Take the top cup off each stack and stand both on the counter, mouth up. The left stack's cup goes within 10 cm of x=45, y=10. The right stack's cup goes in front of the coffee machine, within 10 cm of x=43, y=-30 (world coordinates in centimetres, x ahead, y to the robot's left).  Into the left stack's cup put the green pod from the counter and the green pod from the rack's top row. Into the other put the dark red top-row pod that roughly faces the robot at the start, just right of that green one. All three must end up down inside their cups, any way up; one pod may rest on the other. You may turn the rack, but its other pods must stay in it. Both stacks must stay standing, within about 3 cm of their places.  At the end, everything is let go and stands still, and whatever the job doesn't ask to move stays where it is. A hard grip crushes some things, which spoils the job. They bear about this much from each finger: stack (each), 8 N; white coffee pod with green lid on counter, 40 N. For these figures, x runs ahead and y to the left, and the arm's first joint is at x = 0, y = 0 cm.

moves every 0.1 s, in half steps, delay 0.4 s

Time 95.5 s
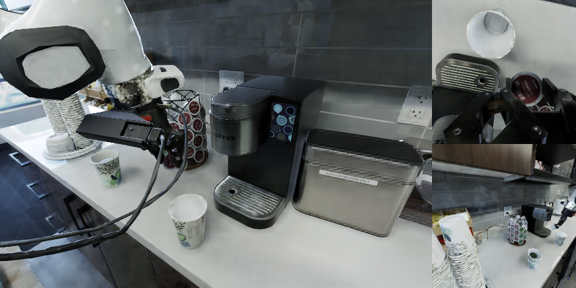C528 R472569354516596523411504545047e364478276

R525514454478522513490
R524512458481520512490
R522512461481520510490
R519510464483518511490
R519510466483518511490
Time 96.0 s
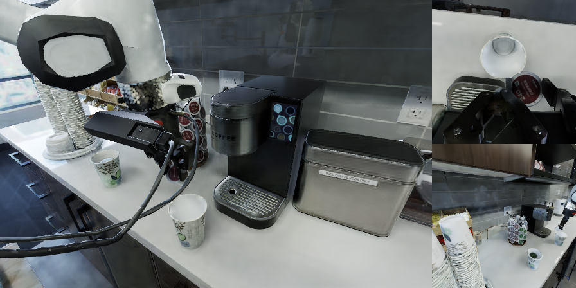C528 R475571345508599512414501551047e367477283

R517508466483518511490
R517508472486518510490
R514506478487516508490
R511506483489516507490
R509504486492514505490
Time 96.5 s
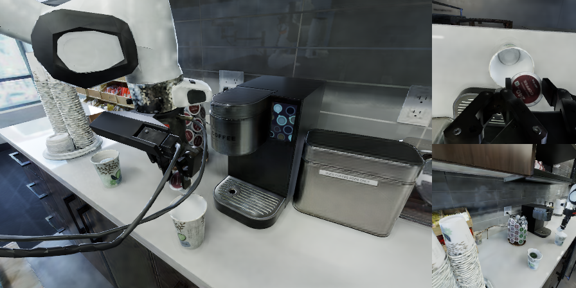C528 R477572341504600506416500554047e370476286

R507504488492514505490
R507504488492514504490
R507504492492512504490
R506504496495508502490
hold
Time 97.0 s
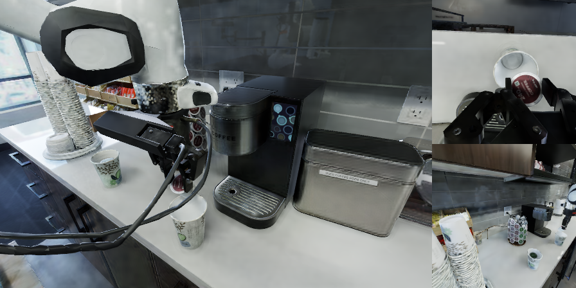C528 R478573339502600503417500556047e372476288

hold
hold
R497498501
R496496499
R496498499
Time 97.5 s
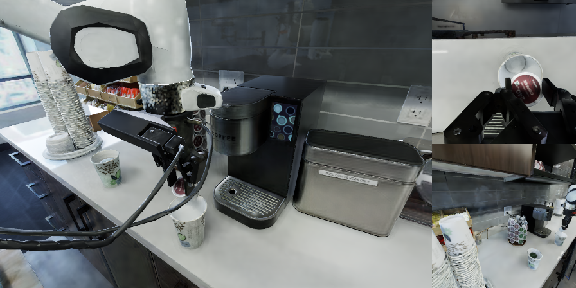C528 R480574337500600500421500561047e373476291

R496498501
R496498501
R496498501
R496498501
R496522501
R496544499
R496560499
R503560499
R507558498
R511552498
R514546497
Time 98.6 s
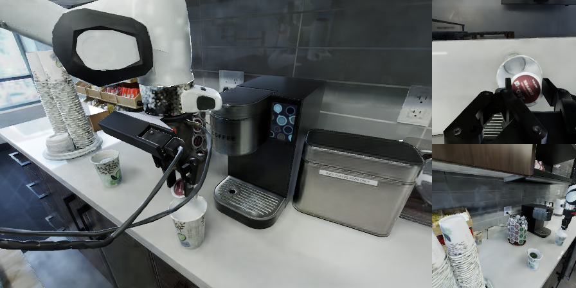C528 R479575338499600500421499561047e373476292

R514542497
R512538496
R512532496
R512532496
R512532496501496496490
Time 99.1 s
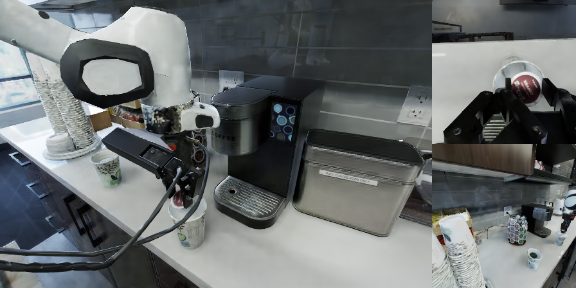C528 R478583338499600499421499562047e375476294

R513530494501496496490
R513526494501496496514
R512522496501496496506
R512518496501496496506
R510516495
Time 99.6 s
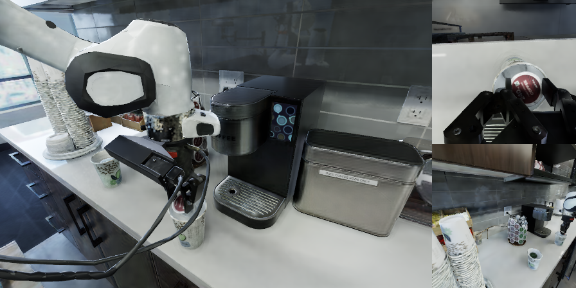C528 R478586338499600499422499562047e376476295

R510516495
R510516495
R508514496
R505510498
R504504501
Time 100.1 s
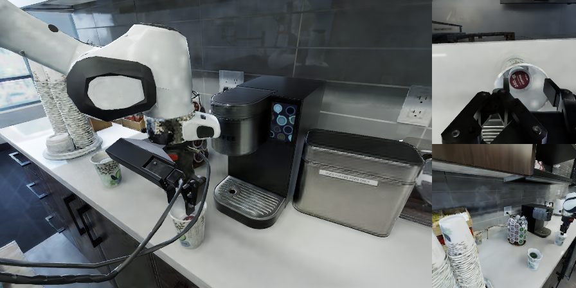C528 R478587338499600499421500562053e376476296

hold
R501498504
R499498504
hold
hold
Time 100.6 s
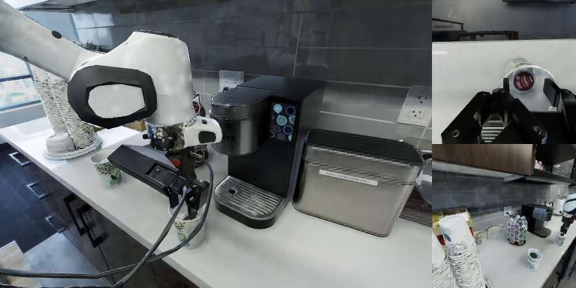C528 R479589337500600500421501561053e377476296

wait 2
R500458500
R500418500
R498372499499500502535
R495340496499500502535
R492372493497500501531
R491418490496502499522
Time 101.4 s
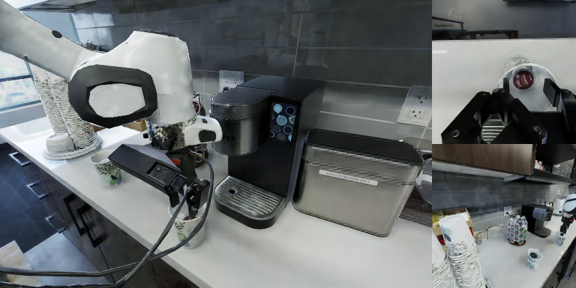C528 R480588338501600500420501560053e376476296

R490464486494502500513
R491490484491502501505
R493496485489502500500
R495496485489502500500
R497496490492502499500
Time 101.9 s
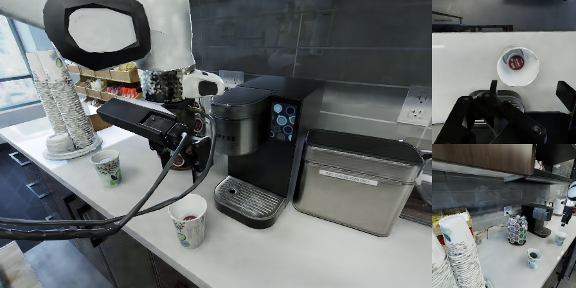C528 R480568339500600504420498560085e372476290

R498494493494502500500
R500494494
R502494494
R503496497
hold
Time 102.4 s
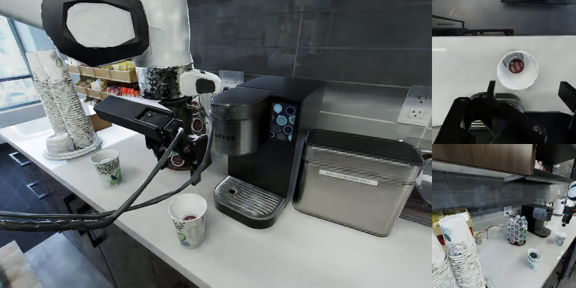C528 R479568338500600501420499560087e372476290

hold
hold
hold
hold
hold
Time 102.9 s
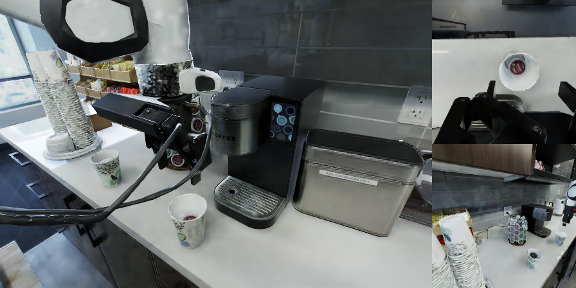C528 R479567337500600500420500560087e371476290

hold
hold
hold
hold
hold
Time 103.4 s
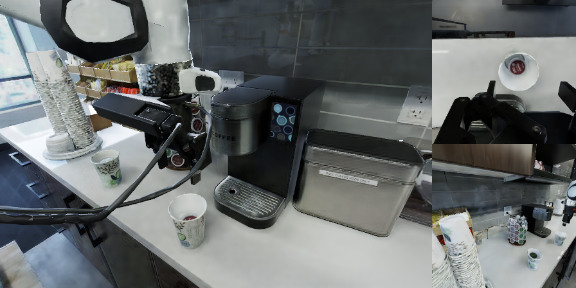C528 R479567337500600499420500560087e371476290

hold
hold
hold
hold
hold
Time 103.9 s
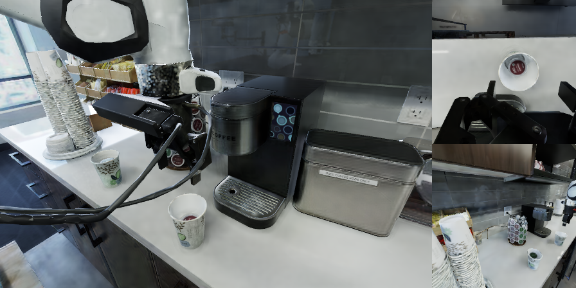C528 R479567337500600499420500560087e372476290

done
